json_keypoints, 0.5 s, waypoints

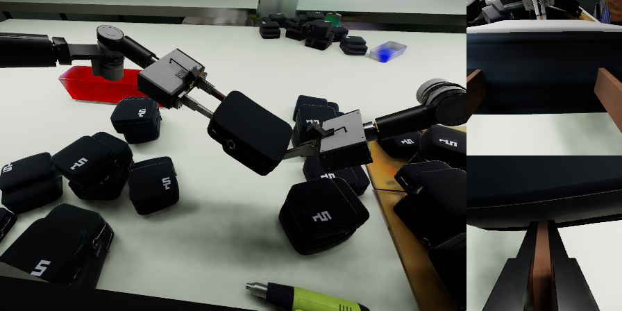R 501 -78 231, 10 81 -58, 96 -24 -18, 0. L 561 94 309, -28 -87 -40, -95 31 0, 61. Base. Head 6 47. Camera 132 8 612, 68 8 -73, 11 -99 0
{"right": {"points": [489.3, -175.9, 299.7, 491.4, -76.1, 232.4, 510.5, -80.9, 228.9]}, "left": {"points": [595.0, 198.4, 356.8, 522.2, 106.3, 309.3, 599.5, 81.0, 309.3]}, "base": [0.0, 0.0, 0.000], "head": [0.105, 0.820]}

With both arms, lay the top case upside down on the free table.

{"right": {"points": [489.7, -174.9, 301.8, 492.0, -74.5, 235.3, 511.1, -79.3, 231.8]}, "left": {"points": [593.4, 196.9, 355.2, 520.5, 105.0, 307.5, 597.3, 79.7, 307.4]}, "base": [0.0, 0.0, 0.003]}
